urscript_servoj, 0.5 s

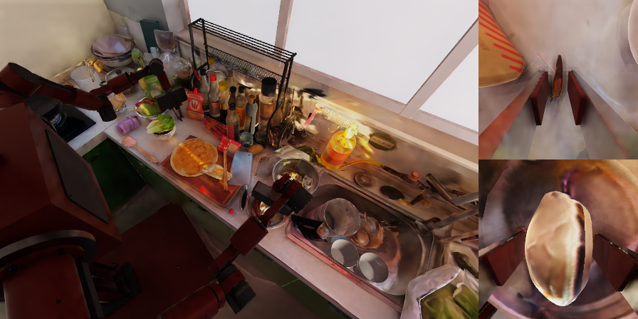R joints 144 -90 -95 -60 11 111 -16, 561 -243 39, 5 12 -99, 39 -92 -9, 71. L joints -114 -63 107 -88 -52 98 71, 513 479 15, 1 -34 -94, -100 -1 0, 22. Camera 252 -449 910, 33 45 -83, 80 -60 0
servoj([2.5220, -1.5706, -1.6554, -1.0506, 0.1988, 1.9290, -0.2781]) # right
rq_move(58) # right
servoj([-1.9956, -1.0979, 1.8658, -1.5286, -0.9015, 1.7103, 1.2472]) # left
rq_move(195) # left

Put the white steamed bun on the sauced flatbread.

rq_move(88) # right
servoj([-1.9927, -1.0981, 1.8629, -1.5319, -0.8997, 1.7065, 1.2479]) # left
rq_move(203) # left
